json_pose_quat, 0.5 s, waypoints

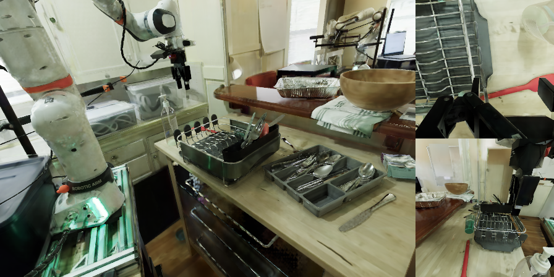R 420 305 304, 2 -4 -100, -22 97 -5, 68. Camera 178 -643 496, 30 85 -43, 92 -38 -11
{"arm": {"position": [0.420, 0.305, 0.304], "rotation": [0.007, -0.112, 0.993, -0.023], "gripper": 0.068}}

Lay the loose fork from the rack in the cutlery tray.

{"arm": {"position": [0.511, 0.117, 0.205], "rotation": [0.050, 0.000, 0.998, -0.050], "gripper": 0.026}}
